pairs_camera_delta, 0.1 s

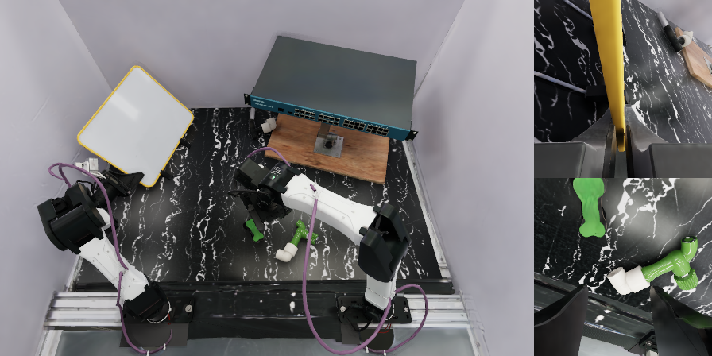R 7 117 882, -12 31 94, 86 -44 26, 58. L -431 -12 1025, 41 -76 51, 70 -9 -71, 4. Camera 953, 1 -50 -86

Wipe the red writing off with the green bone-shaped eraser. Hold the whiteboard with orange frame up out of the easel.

R: position x=+0 y=+0 z=+0 grip=+1 | L: position x=+0 y=+4 z=+1 rotation rx=-1.9 ry=+0.0 rz=-0.5 grip=+40
